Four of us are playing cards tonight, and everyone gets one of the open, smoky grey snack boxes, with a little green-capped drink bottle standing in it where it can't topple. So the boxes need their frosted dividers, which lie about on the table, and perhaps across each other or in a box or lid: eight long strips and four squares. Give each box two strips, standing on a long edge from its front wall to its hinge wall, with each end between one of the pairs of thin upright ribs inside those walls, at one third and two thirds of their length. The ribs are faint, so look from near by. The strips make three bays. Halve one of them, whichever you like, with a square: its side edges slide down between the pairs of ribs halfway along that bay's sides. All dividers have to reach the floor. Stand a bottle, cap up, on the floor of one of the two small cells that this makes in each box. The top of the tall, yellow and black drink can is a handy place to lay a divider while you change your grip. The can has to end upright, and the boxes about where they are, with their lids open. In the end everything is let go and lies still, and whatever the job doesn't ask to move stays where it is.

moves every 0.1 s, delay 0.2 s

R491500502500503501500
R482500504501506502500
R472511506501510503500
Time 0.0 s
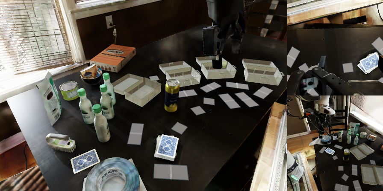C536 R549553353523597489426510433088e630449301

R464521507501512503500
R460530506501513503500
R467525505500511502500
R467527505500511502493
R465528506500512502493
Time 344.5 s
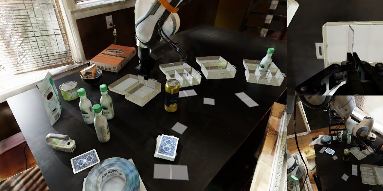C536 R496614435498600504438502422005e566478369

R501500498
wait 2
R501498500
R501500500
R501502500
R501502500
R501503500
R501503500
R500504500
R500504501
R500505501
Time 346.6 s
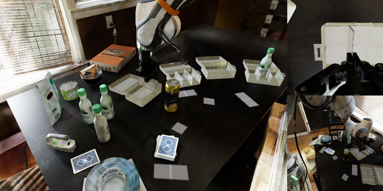C536 R496616434498600504438502422005e566479370

R499504503
R499504503
R499503503
R499502503
R499501503
R499500503
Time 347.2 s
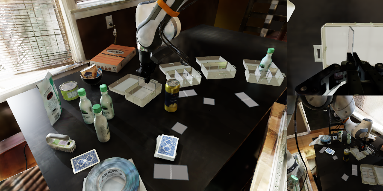C536 R497618434498600504438501422005e566479370

R499500503
R499500502
hold
hold
hold
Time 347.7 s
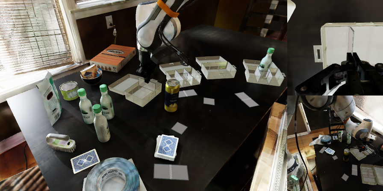C536 R497618435498600504438502422005e566480370

hold
hold
hold
hold
hold
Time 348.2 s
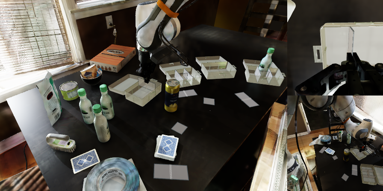C536 R496618435498600504438502422005e565480370

hold
R500502500
R500505500
R500509500
R500511500
R499510500
R499509501
R499509502
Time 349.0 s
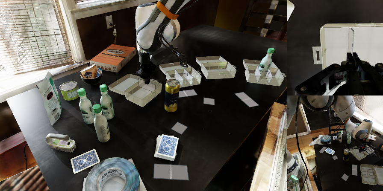C536 R497620434499600504438502422005e565481371

R498507502
R498508502
R498508502
R498507502
R499505502
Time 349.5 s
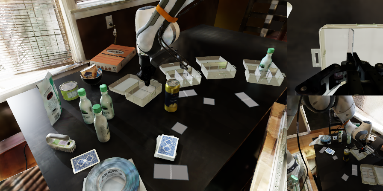C536 R497622434499600503438502422005e564482371

R499503502
R499502501
R499502501
R499502501
R499502501
hold
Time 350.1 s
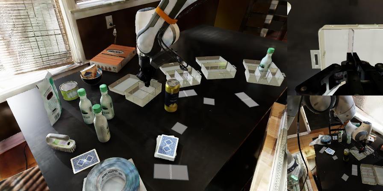C536 R497623434499600504438502422005e564483372

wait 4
R501502499
R501504499
R501504499
R501504499
R501503499
R501503499
R501503499
R501503499
R501503499
R501503499
R501503499
R501503499
R501503499
R501503499
R501503499
R501503499500500500523
R501503499500500500523
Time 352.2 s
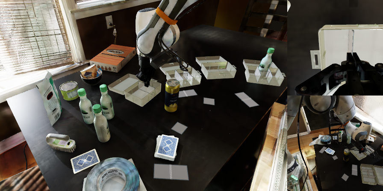C536 R496624435498600504438502422005e564483372

R501503499500500500522
R499499500501500500513
R498493502
R498491502
R499491501
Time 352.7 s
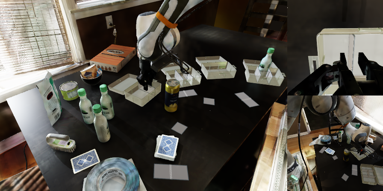C536 R497627434498600504438502422028e563485372

R500492501
R501494500
R502496499
R503499498
R503501497
